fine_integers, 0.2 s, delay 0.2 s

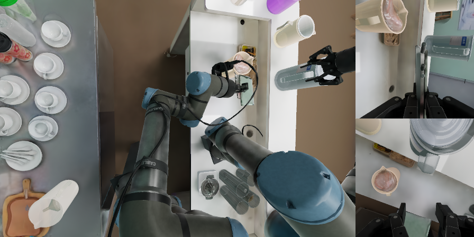R 271 -579 470, -6 4 -100, -99 -9 6, 55. L 286 -360 348, -28 -84 -47, -7 -47 88, 9. Camera 353 87 972, -13 -20 -97, -33 -92 23
27127,-57878,46993,23111,-21071,-1183,5494,28584,-35962,34843,20555,-2437,-2488,944

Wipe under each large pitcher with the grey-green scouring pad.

25753,-64689,47702,20600,-23433,324,5482,26506,-44643,34927,19695,-3348,-2238,0
